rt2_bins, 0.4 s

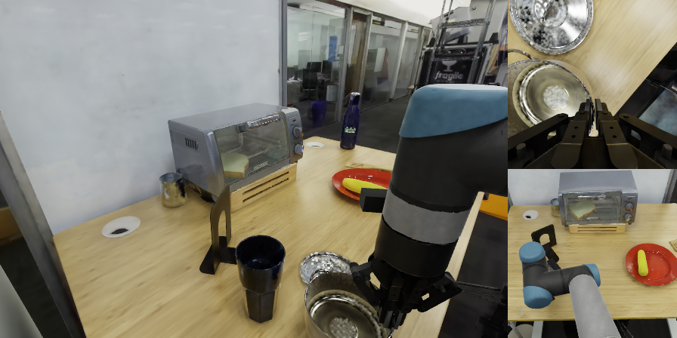R 220 202 73, 0 0 -100, -77 -64 1, 5. Camera 165 494 401, 70 -59 -41, -65 -76 -2

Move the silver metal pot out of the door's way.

0 123 132 111 128 128 128 255
